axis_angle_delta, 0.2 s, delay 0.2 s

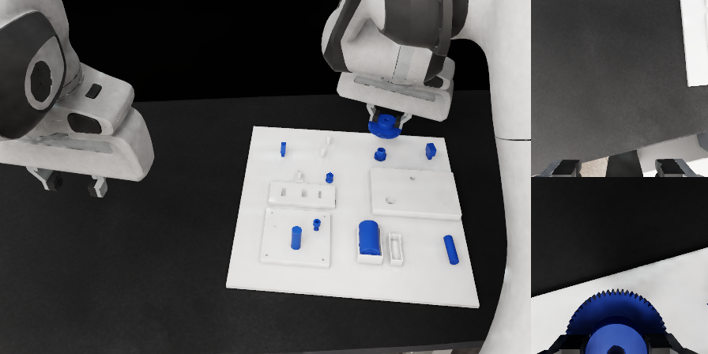R 634 -289 77, 3 3 -100, -43 -90 -4, 33. L 332 191 257, 0 0 -100, -26 -97 0, 43. Camera -121 3 710, 70 -6 -71, -8 -100 0

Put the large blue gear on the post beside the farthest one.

right position: -2.3 7.2 0.8; rotation: -0.76 0.57 -0.30 2.5; gripper: 0.0
left position: 0.0 0.0 0.0; rotation: -0.04 0.99 -0.16 0.1; gripper: 4.3
